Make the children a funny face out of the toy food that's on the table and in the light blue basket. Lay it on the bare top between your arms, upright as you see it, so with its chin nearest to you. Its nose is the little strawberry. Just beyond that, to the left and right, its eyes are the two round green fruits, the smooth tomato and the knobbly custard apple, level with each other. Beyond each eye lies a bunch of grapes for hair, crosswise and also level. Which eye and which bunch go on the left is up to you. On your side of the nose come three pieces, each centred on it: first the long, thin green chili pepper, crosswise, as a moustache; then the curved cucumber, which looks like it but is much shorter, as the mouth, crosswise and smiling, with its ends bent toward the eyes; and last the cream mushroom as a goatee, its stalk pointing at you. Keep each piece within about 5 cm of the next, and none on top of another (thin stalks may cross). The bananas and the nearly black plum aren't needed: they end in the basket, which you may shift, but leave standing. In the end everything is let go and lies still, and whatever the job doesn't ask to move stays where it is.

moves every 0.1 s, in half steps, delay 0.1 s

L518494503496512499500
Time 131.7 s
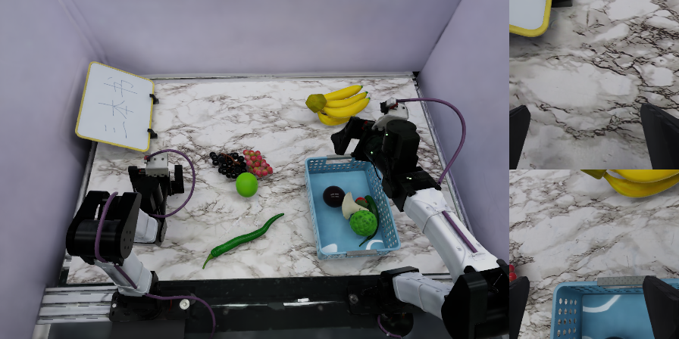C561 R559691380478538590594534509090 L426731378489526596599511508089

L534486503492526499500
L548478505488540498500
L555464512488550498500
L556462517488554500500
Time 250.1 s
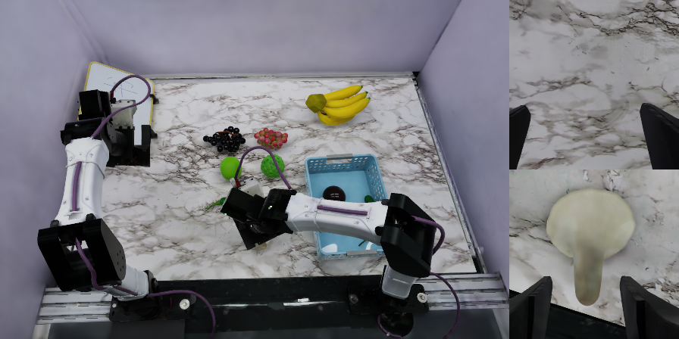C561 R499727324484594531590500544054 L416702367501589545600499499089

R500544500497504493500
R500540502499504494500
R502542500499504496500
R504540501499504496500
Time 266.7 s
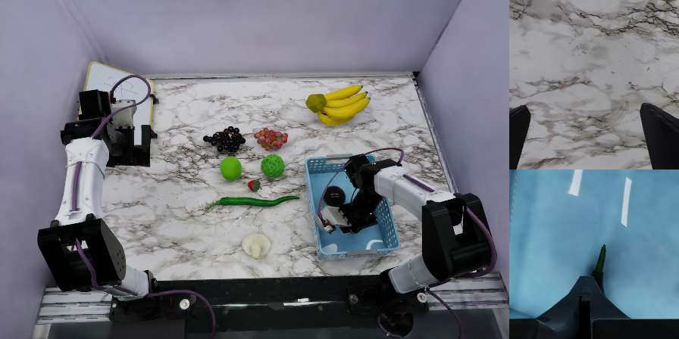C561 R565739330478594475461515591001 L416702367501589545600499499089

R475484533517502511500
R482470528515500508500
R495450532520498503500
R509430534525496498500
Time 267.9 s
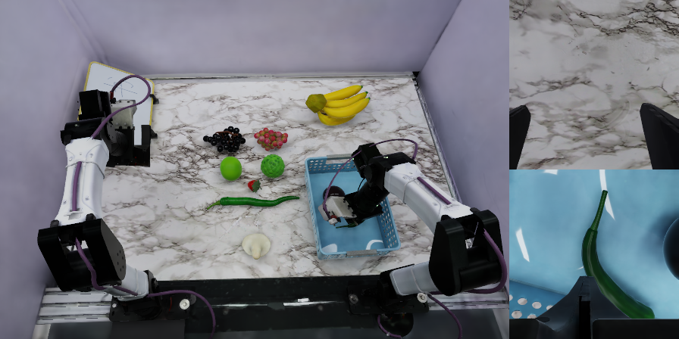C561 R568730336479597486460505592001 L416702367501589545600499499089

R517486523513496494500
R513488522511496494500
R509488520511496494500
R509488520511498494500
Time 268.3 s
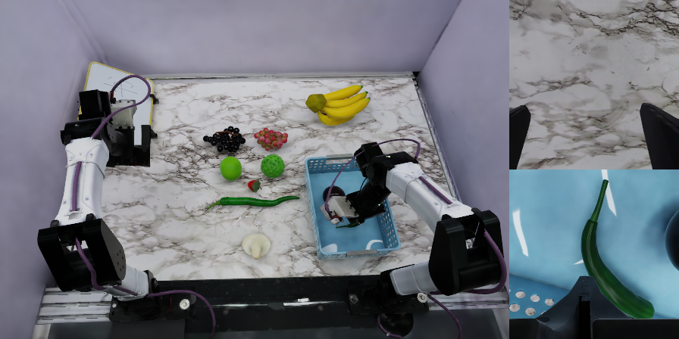C561 R569730337480597486459505591001 L416702367501589545600499499089

R509488520511498496500
R509488518511498496500
R507490517510498498500
R504492513509500497500
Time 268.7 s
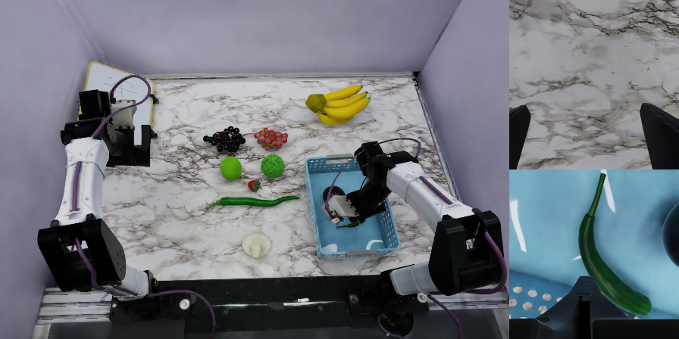C561 R570729338481598488459503591001 L416702367501589545600499499089

R503496509
R499498508
R499500506
R497500506
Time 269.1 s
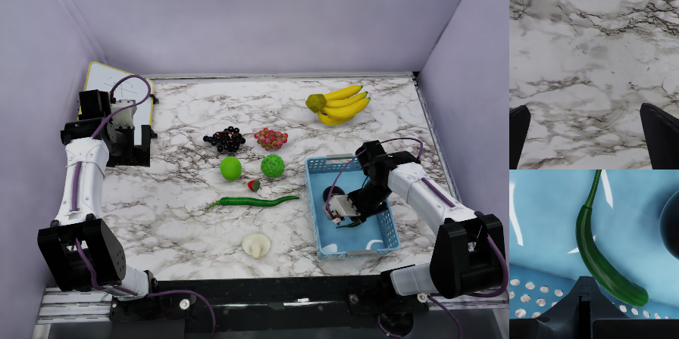C561 R570728338483598490458502591001 L416702367501589545600499499089

R497502504
R497502504
hold
hold
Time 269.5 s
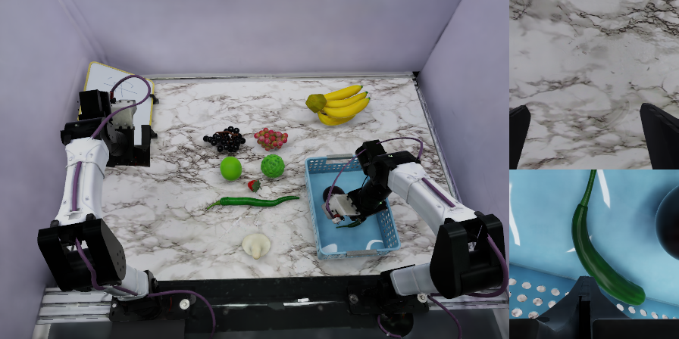C561 R570728339482598491458501591001 L416702367501589545600499499089

hold
hold
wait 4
R502508498499488494538
R506514499500476486538
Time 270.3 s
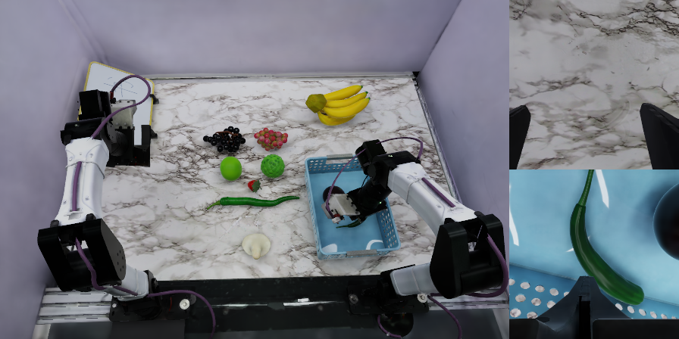C561 R570728339482598491459501591011 L416702367501589545600499499089

R510520500501466478527
R512526500504460474500
R514534498504462476500
R519544495502464476500
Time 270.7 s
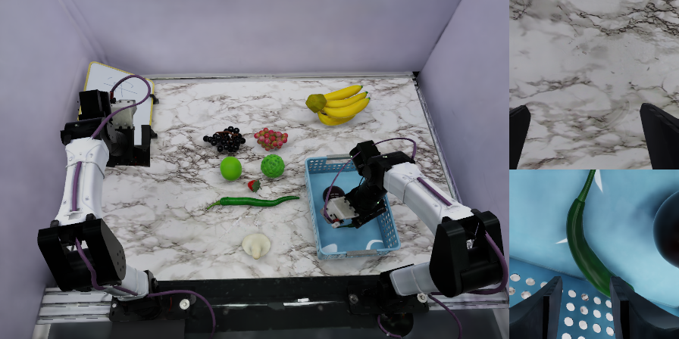C561 R571730341492599493447502585039 L416702367501589545600499499089

R517538493499474482500
R513536494498482488500
R509532495499488492500
R507534493499490494500
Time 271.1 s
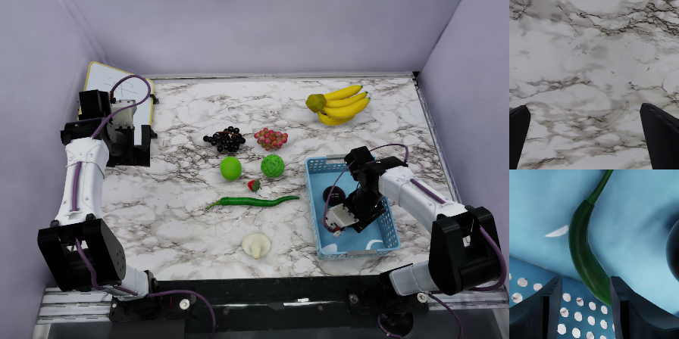C561 R572733341497600493441504581039 L416702367501589545600499499089

R508532489497492495500
R506532489495492495500
R506532489495492495500
R506534487495494495500
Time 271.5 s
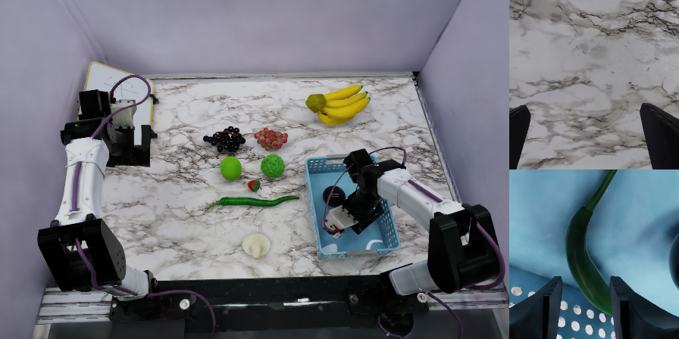C561 R572736341498600494440503580039 L416702367501589545600499499089

R506530487495494495500
R506522487497494495500
R506516489497494495500
R506514485495494495500
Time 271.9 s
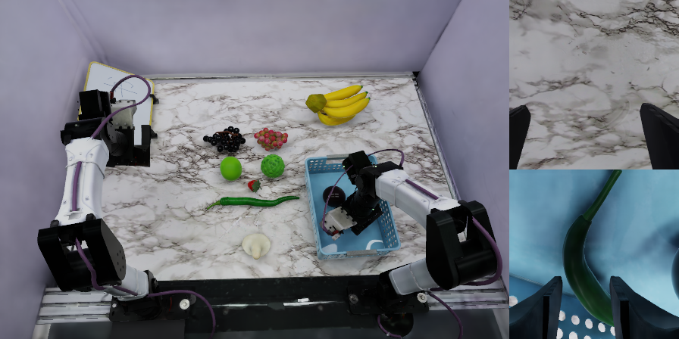C561 R572738341498600494440503580039 L416702367501589545600499499089

R506514485495494495500
R507514483495494495500
R506512485495494495500
R503508490496496497500
